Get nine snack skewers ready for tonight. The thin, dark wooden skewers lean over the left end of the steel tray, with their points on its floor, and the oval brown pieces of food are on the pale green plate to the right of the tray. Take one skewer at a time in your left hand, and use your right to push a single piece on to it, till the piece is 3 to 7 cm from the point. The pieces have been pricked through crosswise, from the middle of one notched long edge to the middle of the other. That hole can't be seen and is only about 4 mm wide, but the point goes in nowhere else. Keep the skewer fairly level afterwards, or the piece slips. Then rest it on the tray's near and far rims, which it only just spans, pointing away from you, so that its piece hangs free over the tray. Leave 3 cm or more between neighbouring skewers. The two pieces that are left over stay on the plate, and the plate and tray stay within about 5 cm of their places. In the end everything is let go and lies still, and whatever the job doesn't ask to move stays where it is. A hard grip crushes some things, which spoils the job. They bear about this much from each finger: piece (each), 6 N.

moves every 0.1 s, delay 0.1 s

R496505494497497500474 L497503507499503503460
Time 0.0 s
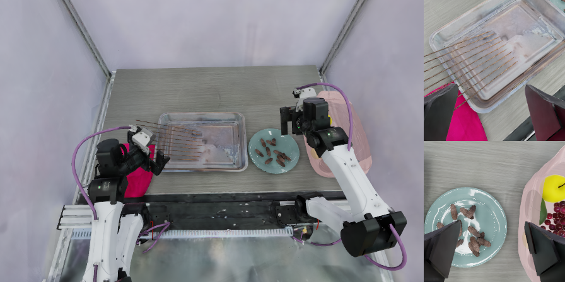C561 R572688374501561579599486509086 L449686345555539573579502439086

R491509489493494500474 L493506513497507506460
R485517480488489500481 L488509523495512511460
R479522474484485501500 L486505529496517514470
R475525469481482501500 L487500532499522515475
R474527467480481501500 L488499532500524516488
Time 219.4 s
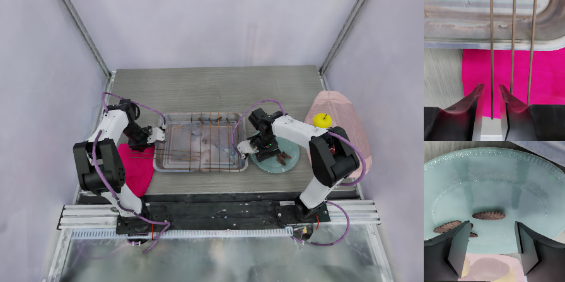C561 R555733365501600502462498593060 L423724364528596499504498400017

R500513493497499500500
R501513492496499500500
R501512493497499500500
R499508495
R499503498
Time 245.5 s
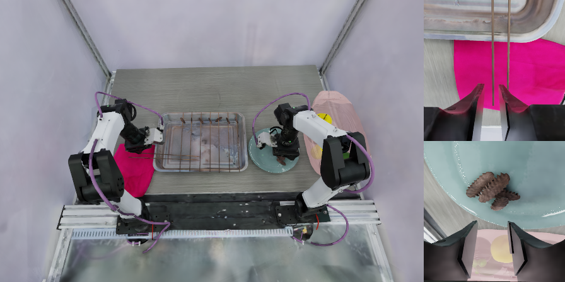C561 R575727357502599489504511599041 L423717358528596500505498400017

R499500502
hold
hold
hold
R500507499499501500493
R499513498499502500493
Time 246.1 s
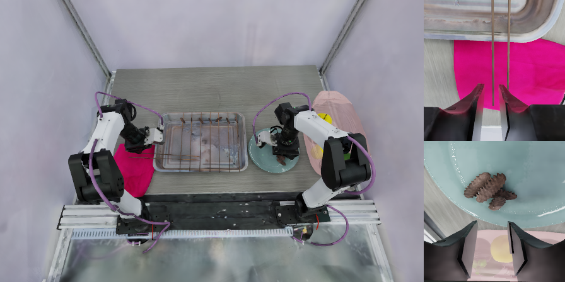C561 R575727358501600491505509599040 L423717358528596500505498400017

R500514497499502500494
R500516497
R500515499
R500515500
R500513499
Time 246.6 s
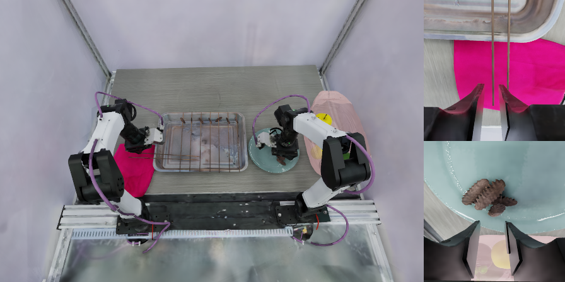C561 R575730357500600492507508599034 L423717358528596500505498400017

R500513499
R500513499
R500515499
R500513498497500500500
R501510498
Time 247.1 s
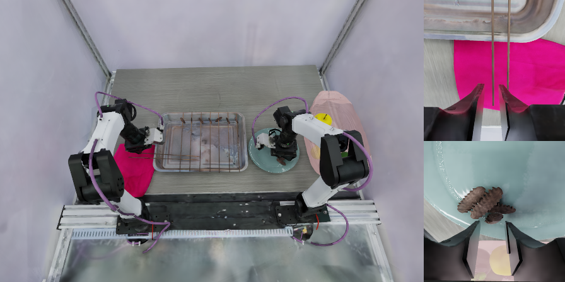C561 R575733358500600492507508599034 L423717358528596500505498400017

R501507498
R501506497
R501506497
R501506496
R501505496
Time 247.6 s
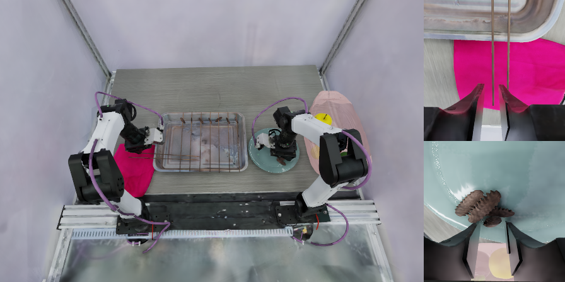C561 R575734358500600491508509599034 L423717358528596500505498400017

R501503497
R501502498
R500502498
R500501498
R501501498
R501501499
R500501498
R500501498
